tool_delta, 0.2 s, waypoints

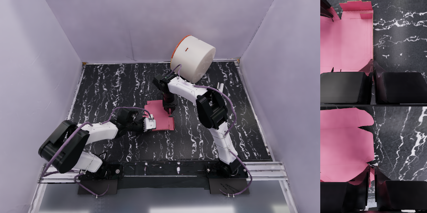R 55 819 457, 9 99 10, 100 -10 1, 10. L -57 826 337, 81 57 13, 6 13 -99, 1. Camera 856, 0 86 51, 100 0 0

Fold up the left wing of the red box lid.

R488492488506494498499 L500500500499500500499
